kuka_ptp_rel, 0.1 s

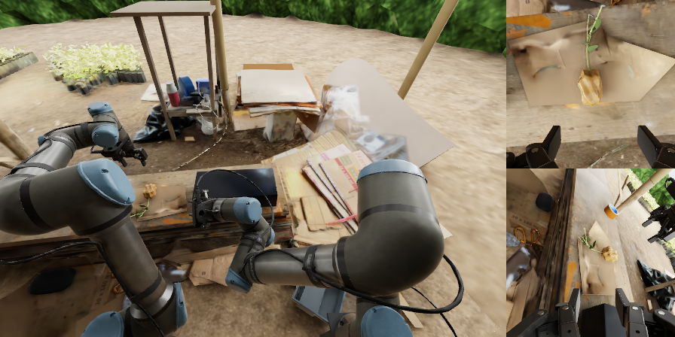R joints -20 -108 -119 13 83 -46, 389 209 232, 39 75 -53, 76 5 64, 45. L joints -63 -115 -78 -76 89 -155, 653 541 211, 0 0 -100, -2 100 0, 87. Camera -57 -26 904, 70 0 -71, -1 -100 -1

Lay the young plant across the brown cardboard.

R: GRIP(45.0)
L: GRIP(87.2)
